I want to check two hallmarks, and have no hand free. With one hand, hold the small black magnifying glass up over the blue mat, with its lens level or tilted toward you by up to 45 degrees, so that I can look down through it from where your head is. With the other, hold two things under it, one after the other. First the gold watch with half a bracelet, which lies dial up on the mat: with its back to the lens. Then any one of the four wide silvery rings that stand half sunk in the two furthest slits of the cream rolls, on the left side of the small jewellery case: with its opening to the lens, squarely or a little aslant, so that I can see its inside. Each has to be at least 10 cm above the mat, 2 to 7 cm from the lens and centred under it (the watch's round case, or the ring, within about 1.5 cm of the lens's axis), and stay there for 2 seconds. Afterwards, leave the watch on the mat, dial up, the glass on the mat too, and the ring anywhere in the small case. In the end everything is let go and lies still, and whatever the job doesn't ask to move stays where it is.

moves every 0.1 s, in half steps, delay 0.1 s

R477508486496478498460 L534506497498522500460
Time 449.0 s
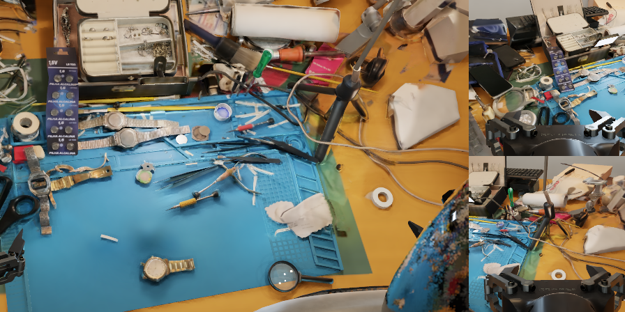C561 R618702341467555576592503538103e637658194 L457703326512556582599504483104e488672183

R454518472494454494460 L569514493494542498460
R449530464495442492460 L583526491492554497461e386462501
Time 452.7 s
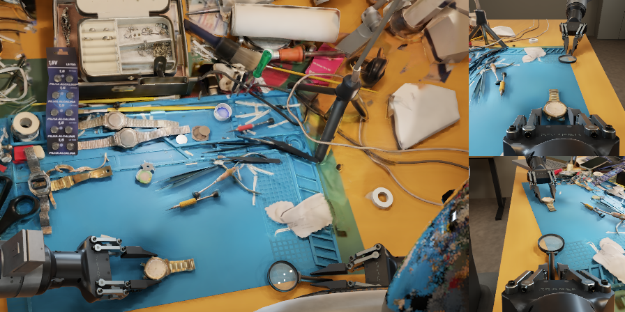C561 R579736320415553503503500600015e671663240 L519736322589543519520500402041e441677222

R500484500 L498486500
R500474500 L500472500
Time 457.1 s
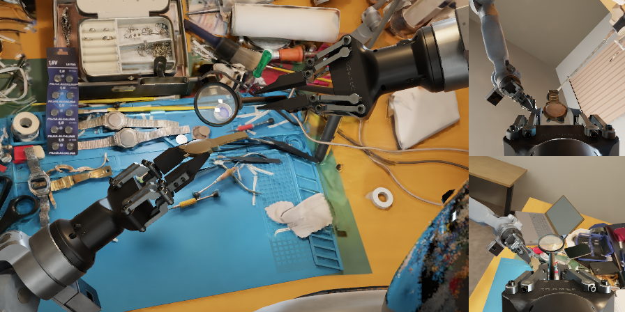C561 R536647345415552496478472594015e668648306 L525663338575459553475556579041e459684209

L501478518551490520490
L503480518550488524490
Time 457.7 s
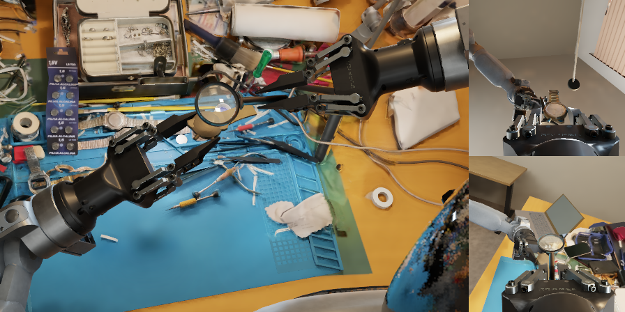C561 R536647345415552495478472594015e670644305 L526658342579455541454501589041e461690221

L497492514530482520490
Re512474497 L497494512521486514490
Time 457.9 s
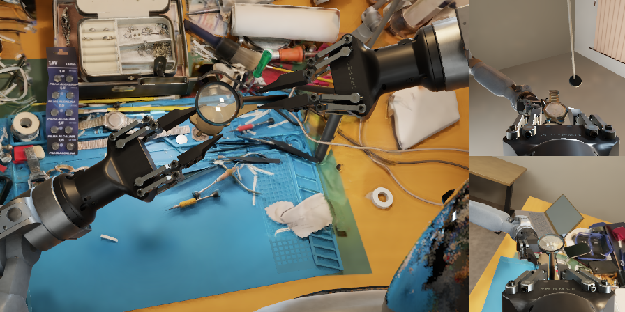C561 R536647345415552495478472594015e671643305 L526658344580456541449487585041e462691223

Re512470499 L498492506513490507490
L498496504508494505490
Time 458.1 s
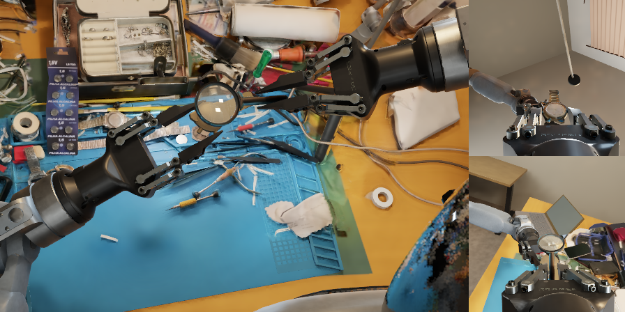C561 R536647345415552495478472594015e672641305 L526657344580456542447482583041e462692223

L498498502
hold
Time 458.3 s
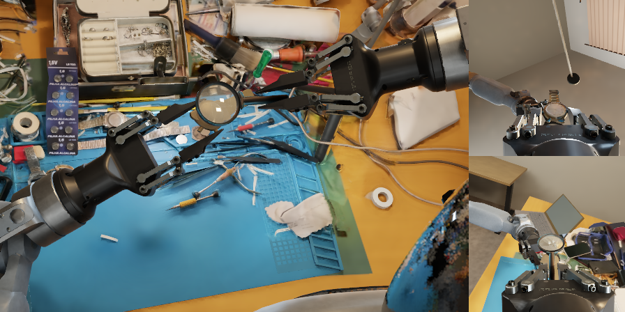C561 R536647345415552495478472594015e672641305 L526657345580456542446480582041e463692223

hold
hold
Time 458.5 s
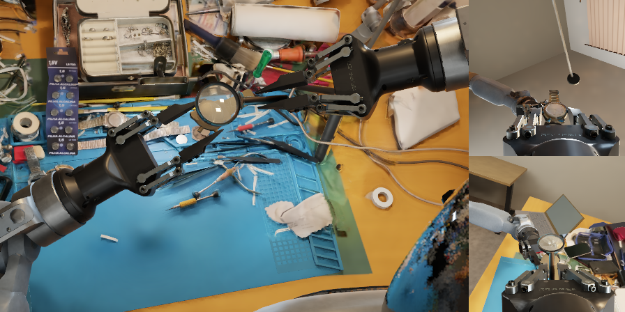C561 R536647345415552495478472594015e672640305 L526657345580456542446480582041e463692223

hold
hold
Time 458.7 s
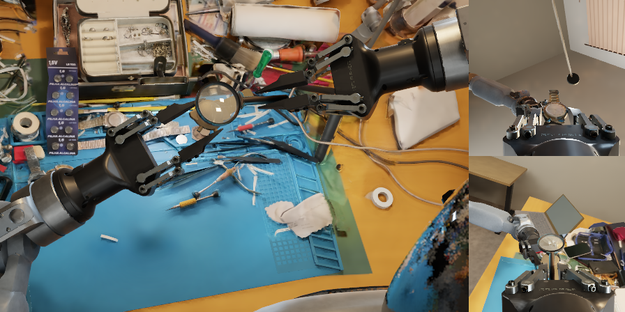C561 R536647345415552495478472594015e672640305 L526657345580457542446480582041e463692223

hold
hold
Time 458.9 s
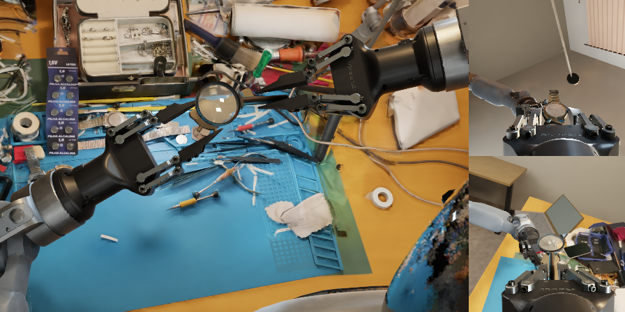C561 R536647345415552495478472594015e672640305 L526657345580457542446480582041e463692223

hold
hold
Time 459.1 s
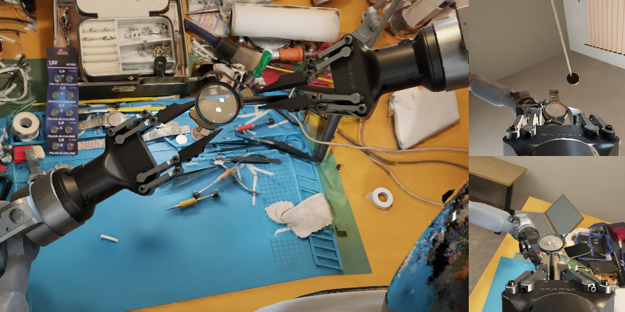C561 R536647345415552495478472594015e672640305 L526657345580457542446480582041e463692223

hold
hold
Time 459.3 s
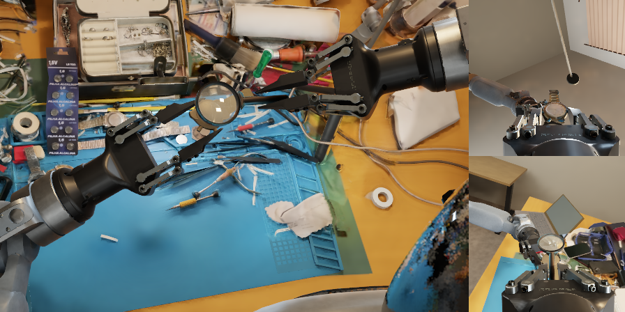C561 R536647345415552495478472594015e672640305 L526657345580457542446480582041e463692223

hold
hold
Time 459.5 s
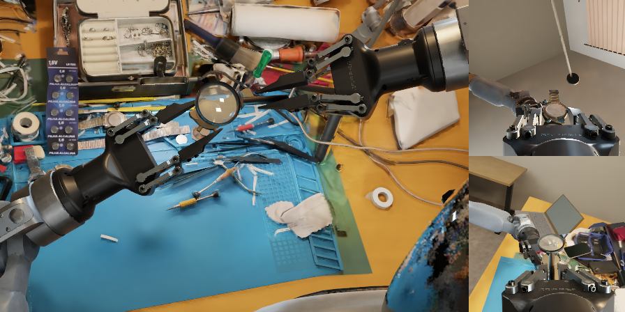C561 R536647345415552495478472594015e672640305 L526657345580457542446480582041e463692223

hold
hold
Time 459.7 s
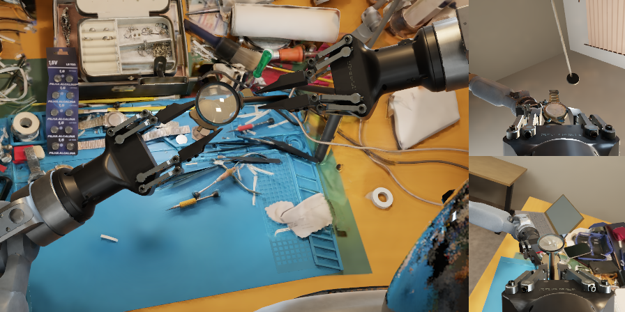C561 R536647345415552495478472594015e672640305 L526657345580457542446480582041e463692223

hold
hold
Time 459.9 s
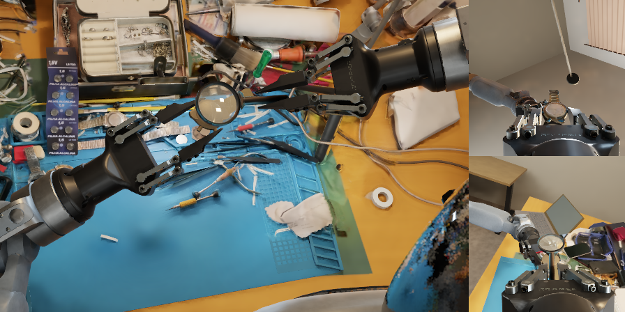C561 R536647345415552495478472594015e672640305 L526657345580457542446480582041e463692223

hold
hold
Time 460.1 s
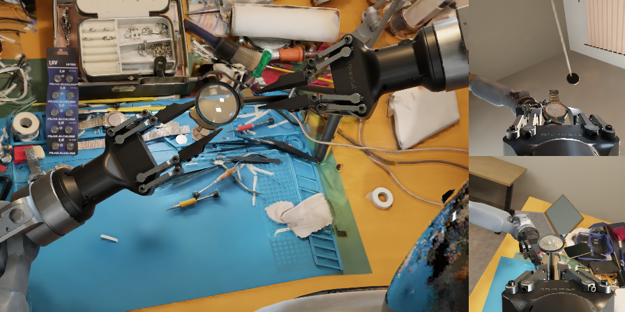C561 R536647345415552495478472594015e672640305 L526657345580457542446480582041e463692223

hold
hold
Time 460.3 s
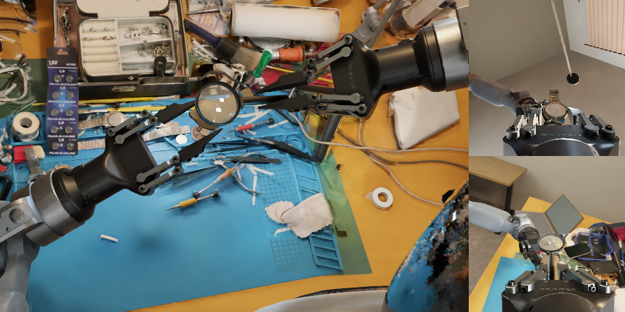C561 R536647345415552495478472594015e672640305 L526657345580457542446480582041e463692223

hold
hold
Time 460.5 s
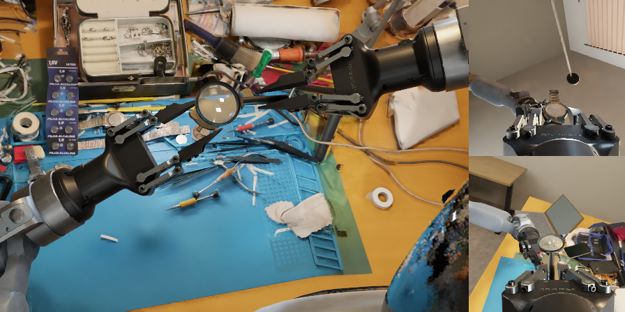C561 R536647345415552495478472594015e672640305 L526657345580457542446480582041e463692223

hold
hold
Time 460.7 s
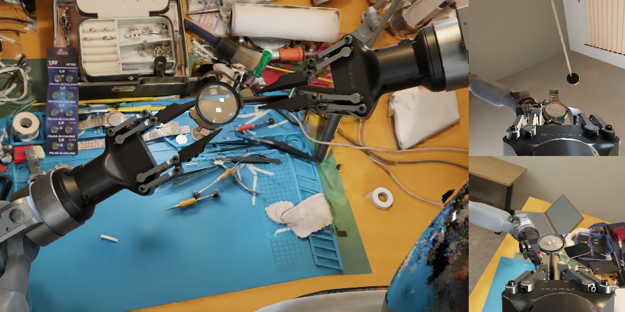C561 R536647345415552495478472594015e672640305 L526657345580457542446480582041e463692223

hold
hold
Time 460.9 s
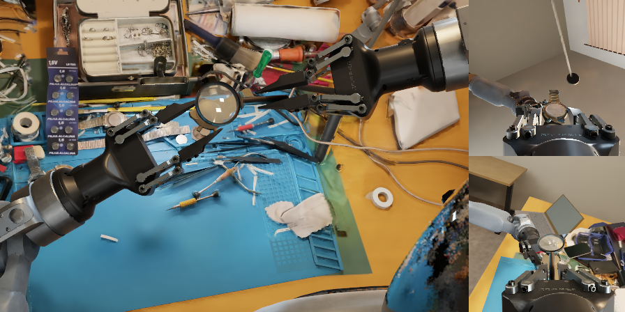C561 R536647345415552495478472594015e672640305 L526657345580457542446480582041e463692223

hold
hold
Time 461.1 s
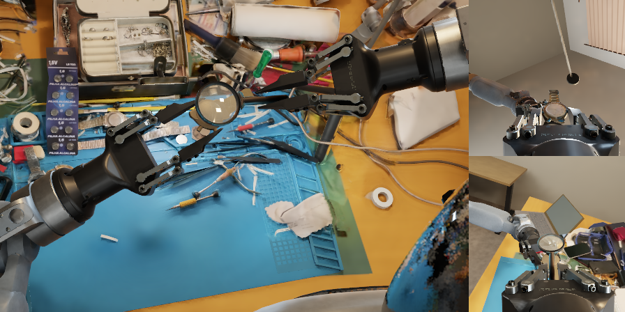C561 R536647345415552495478472594015e672640305 L526657345580457542446480582041e463692223

L498502496483512489490
L497504490468524479490
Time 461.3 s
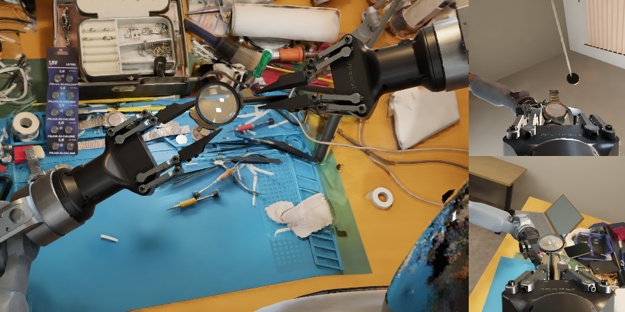C561 R536647345415552495478472594015e672640305 L526656344579455542448486584041e462692223

L499516488458528475490
L499518488454528472490
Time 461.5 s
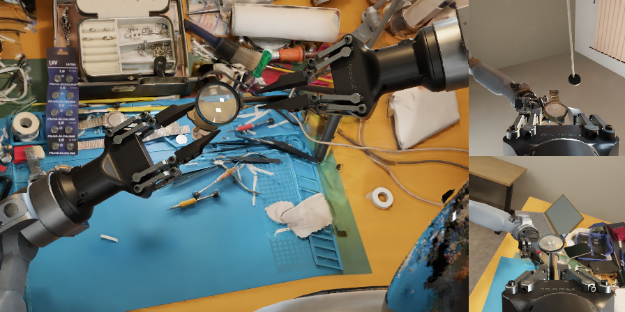C561 R536647345415552495478472594015e672640305 L525656343579454540456503590041e460691223

L499524484450526472490
L499526486450524474490
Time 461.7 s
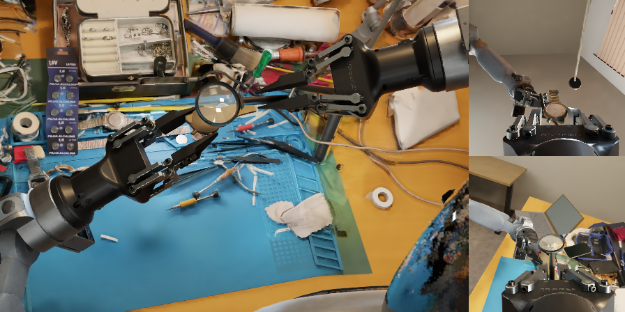C561 R536647345415552495478472594015e672640305 L525658342578453541466523591041e458689221

L499530484446522474490e472472468
L499528484444518473490e473466462
